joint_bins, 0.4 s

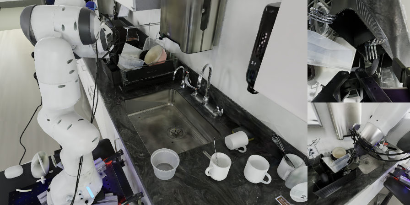R joints 27 5 37 -126 -20 166 21, 295 615 241, 30 52 -80, -86 52 1, 44. Camera 22 -614 780, 36 73 -59, 90 -44 0

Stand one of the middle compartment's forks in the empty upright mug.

128 135 127 132 128 130 115 135
